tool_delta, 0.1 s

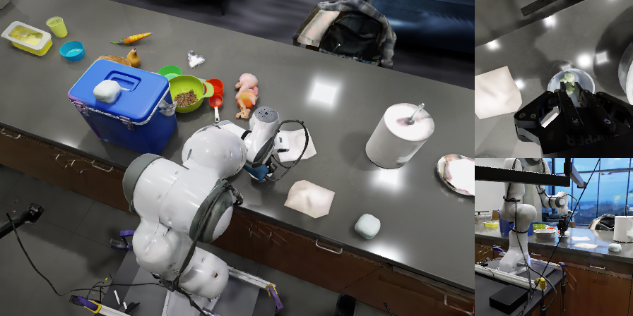R 85 1068 590, 0 100 1, -75 0 66, 23. Camera 1141, 0 86 52, 100 0 0

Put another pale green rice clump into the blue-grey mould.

R497501527501501500510
